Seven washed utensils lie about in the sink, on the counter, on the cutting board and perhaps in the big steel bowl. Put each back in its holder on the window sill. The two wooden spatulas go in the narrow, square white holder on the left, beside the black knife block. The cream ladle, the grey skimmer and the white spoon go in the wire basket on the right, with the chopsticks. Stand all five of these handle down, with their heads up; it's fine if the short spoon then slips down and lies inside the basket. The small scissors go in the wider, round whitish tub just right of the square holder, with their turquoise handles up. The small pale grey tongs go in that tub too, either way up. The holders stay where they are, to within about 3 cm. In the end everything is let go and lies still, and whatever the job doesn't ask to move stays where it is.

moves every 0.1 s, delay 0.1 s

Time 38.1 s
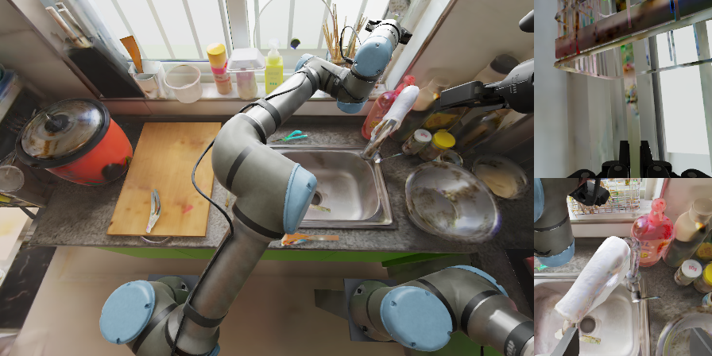C563 R593585332500586552600501498088 L597604436547527584413494550011

L500519500
L500519500
L500514500
L500514500
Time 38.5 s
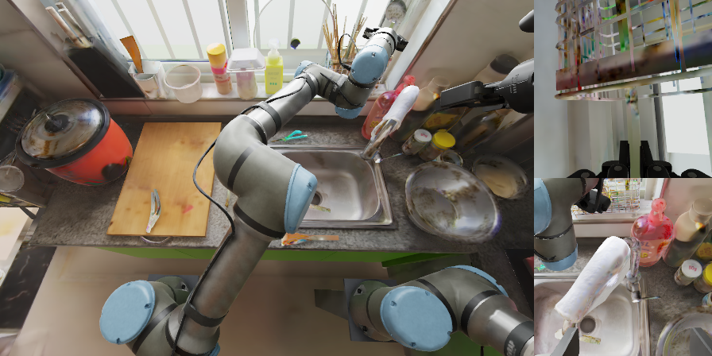C563 R593585332500586552600501498088 L597610436547527584413494550011

L500515500
L500519500
L500518500
L500514500
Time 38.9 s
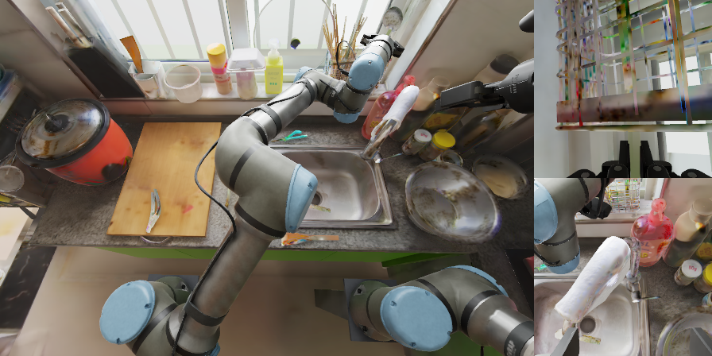C563 R593585332500586552600501498088 L597615436547527584413494550011

L500510500
L500507500
L500505500500500500530
L500503500500500500530
